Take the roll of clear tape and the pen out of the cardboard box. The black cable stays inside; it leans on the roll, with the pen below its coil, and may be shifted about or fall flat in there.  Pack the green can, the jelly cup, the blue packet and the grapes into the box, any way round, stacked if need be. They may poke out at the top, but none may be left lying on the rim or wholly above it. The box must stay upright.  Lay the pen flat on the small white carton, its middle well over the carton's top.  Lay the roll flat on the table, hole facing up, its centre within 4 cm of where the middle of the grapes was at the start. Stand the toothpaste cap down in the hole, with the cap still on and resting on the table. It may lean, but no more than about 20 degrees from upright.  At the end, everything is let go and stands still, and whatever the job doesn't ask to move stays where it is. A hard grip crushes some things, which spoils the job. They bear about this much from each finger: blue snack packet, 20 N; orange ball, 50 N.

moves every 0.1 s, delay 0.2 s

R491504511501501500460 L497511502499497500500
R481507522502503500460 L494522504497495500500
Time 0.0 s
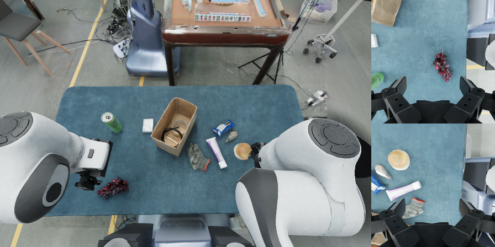C566 R557644269500600499497499400085e552558152 L432646274501600497494497400085e427558159

R463515541504505499460 L488545500494489501500
R447522556505508499460 L482566495492485501500
R435528566505509499465 L477583488490482501500
R430532570505510500474 L475590482489480501500
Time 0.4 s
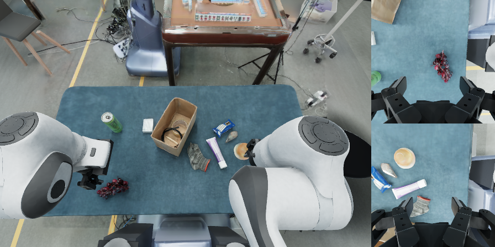C566 R549646279503600505493506400047e551556161 L429656274501600493503493400085e428556165

R429533572505510501484 L475589478489480501500
R430533573505511501494 L476585477489481502500
R432533574505511501500 L480573479490483502500
R433533575505511500500 L484563481491485502500
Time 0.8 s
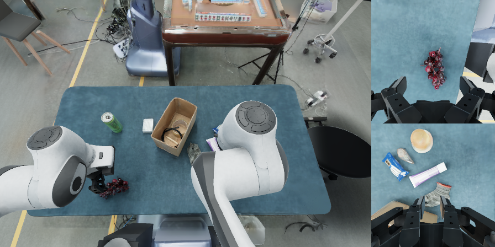C566 R531653296504599512485512402026e549552178 L424678269502599484519484403085e429552178

R434533576505511500500 L489550485494490502500
R433533577506511500500 L493541488496493501500
R437532573506511500500 L495527491498496501500
R440531568505510501500 L496517494499497501500
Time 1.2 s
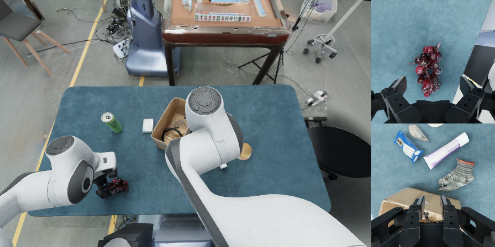C566 R513660316507598518477520405026e546553201 L421693264504597477530477408085e428551192

R451529557504508501500 L497509496
R461526548504507501500 L497505497
R477536540503506500500 L497504497
R489546534502504500500 L497504497
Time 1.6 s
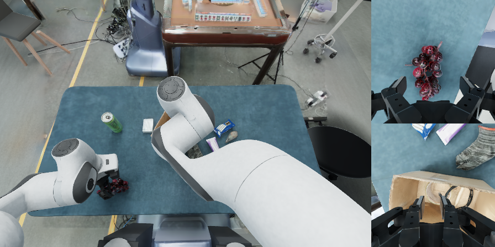C566 R497668333508597523469524408026e544560223 L420696264504597476532476408085e428551197

R498557528502503500500 L497504497
R502565524 L497504497
R504558516 L498503498
R503549510 L499502499
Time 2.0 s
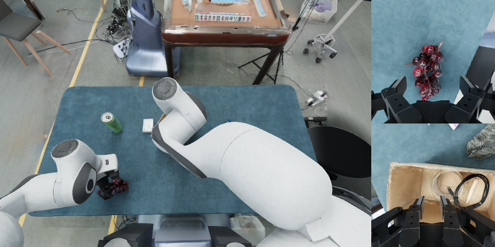C566 R497681339509597524467525409026e543565233 L420697263504597476533476409085e428551197

R500530507
R498514506
R497504506
R497500505
